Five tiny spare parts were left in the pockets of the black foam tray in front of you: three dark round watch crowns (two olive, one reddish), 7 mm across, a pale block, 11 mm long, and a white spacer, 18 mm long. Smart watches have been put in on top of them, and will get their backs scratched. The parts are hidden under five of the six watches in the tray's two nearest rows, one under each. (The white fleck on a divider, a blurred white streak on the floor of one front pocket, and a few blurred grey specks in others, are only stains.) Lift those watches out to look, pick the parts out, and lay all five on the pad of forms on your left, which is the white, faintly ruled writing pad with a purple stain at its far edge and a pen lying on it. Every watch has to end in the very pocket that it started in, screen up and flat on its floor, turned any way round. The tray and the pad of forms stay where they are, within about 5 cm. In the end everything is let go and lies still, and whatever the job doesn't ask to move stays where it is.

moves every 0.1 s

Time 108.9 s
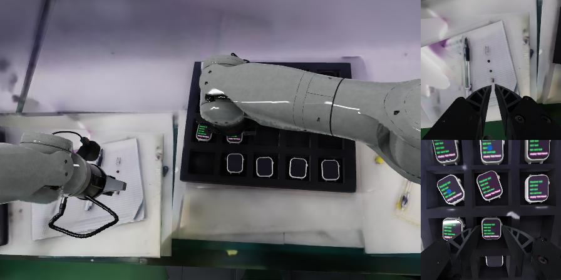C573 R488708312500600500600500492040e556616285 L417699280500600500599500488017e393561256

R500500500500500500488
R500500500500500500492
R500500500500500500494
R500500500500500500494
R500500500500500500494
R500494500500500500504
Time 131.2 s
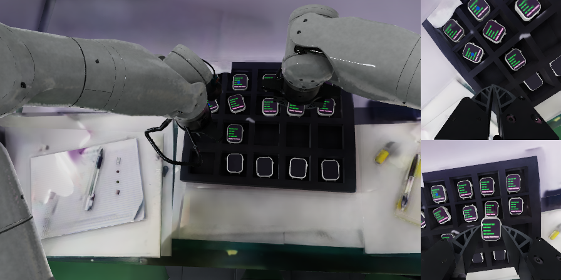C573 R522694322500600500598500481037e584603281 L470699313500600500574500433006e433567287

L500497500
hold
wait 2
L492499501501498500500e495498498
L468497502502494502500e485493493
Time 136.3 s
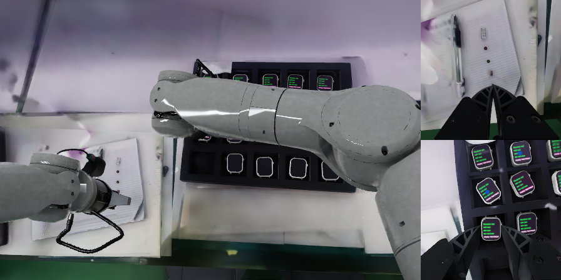C573 R470707314503599511598499482037e538616283 L417706274500600500599500488006e389568254

R499505500 L499502501
R499503500 L500502501
L500502501
L500503500
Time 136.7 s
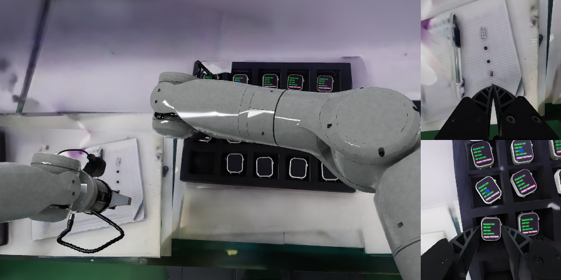C573 R470708314503599511598499482037e537616283 L417707274500600500599500488006e389569254

L500504501
L500505501
L499505501
L499504500
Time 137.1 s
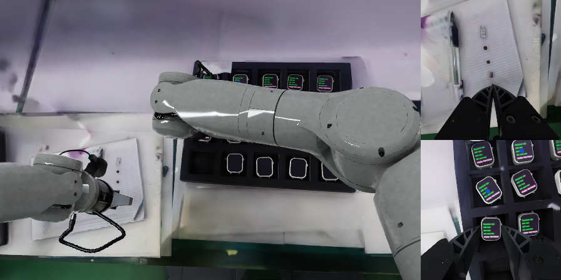C573 R470708314503599511598499482037e537616283 L417708274500600500599500488006e389570255

L500504500
L500504500
L500504500
L500504501
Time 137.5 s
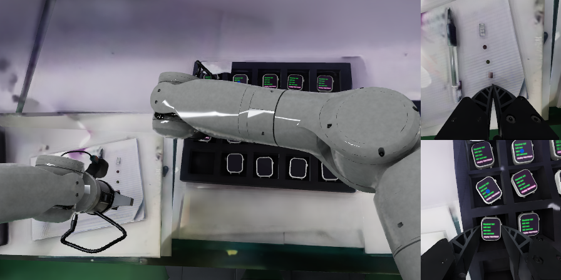C573 R470708314503599511598499482037e537616283 L418710274500600500599500488006e389571256

L499503501
hold
hold
hold
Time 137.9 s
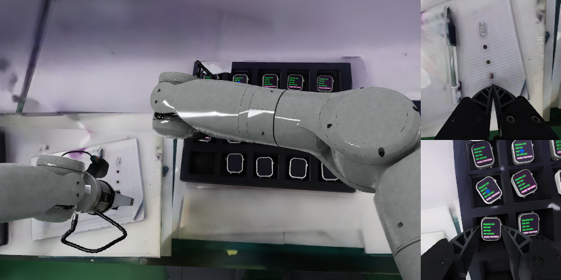C573 R470708314503599511598499482037e537616283 L417710274500600500599500488006e389572256

R500500500501500501514 L500500501500500500514
R500500500501500501506 L500500500500500500512
R499494500 L501493500500500499507
R498488500 L502487500
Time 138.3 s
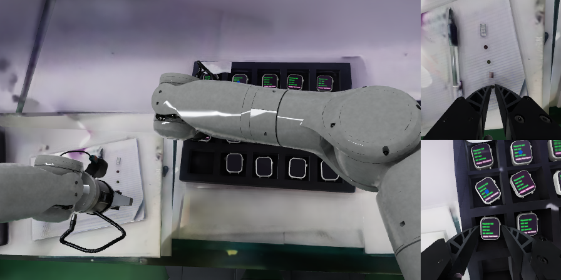C573 R470707314503599512598500483042e538616283 L417709274500600500599500489016e389570255

R499484500 L501485501
R501485500 L501484501
R502485500 L500484500
R502486500 L500485501
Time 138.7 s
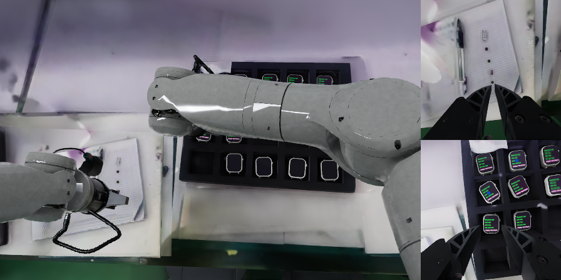C573 R469701314502599512599500483042e540613284 L417703274501600501599500489016e389565252

R501486501 L500485501
R502486500 L500484501
R502485500 L500484501
R502485500 L500484500
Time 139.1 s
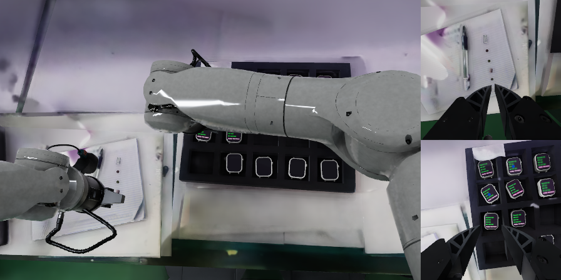C573 R469696314502599512599500483042e541610285 L417697274501600501599499489016e391560250

R502485501 L500484500
R502486500 L500485500
R502486500 L500485501
R502486500 L500485500
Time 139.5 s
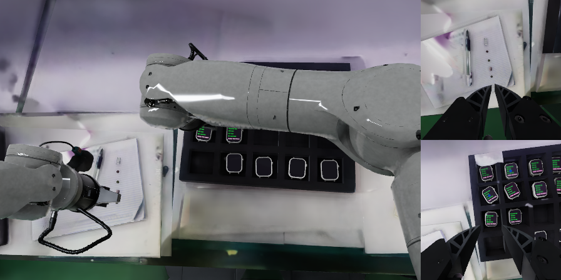C573 R469690314502599512599500483042e542608286 L418692274501600501599499489016e393554248

R502485501 L499484500
R502485500 L499484500
R501485500 L499484500
R501486500 L499485500
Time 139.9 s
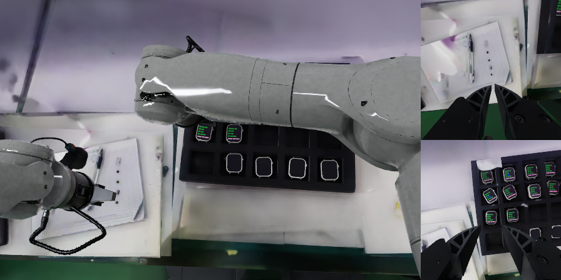C573 R469685314502599512599500483042e543605287 L418686274501600501599499488016e395549246

R502492500 L499491500
R502497500 L500496500
R503499500 L500499498
R502500500
R502500500
R502499500
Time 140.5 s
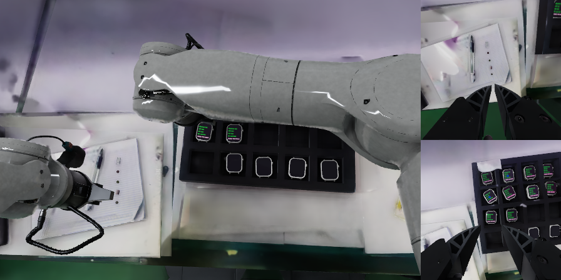C573 R469684314502599512599500483042e543605287 L417684274500600501599500488016e396547245

hold
hold
hold
hold
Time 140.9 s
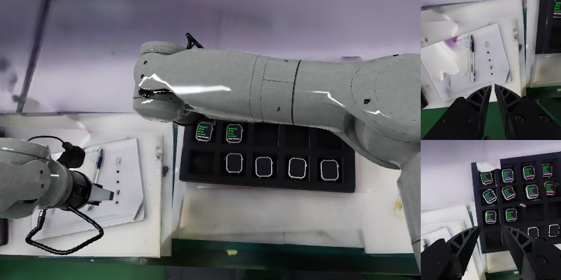C573 R469683314502599512598500483042e543605287 L417684274500600501599500488016e396547245

hold
hold
hold
hold
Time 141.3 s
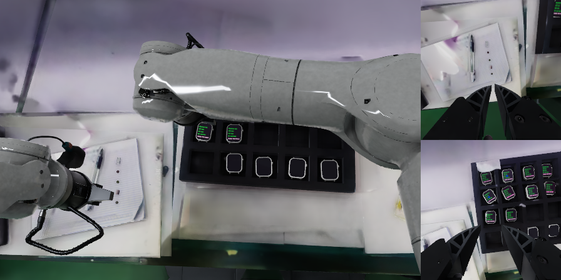C573 R469683314502599512598500482042e543605287 L417684274500600500599500488016e396547245

hold
hold
hold
hold
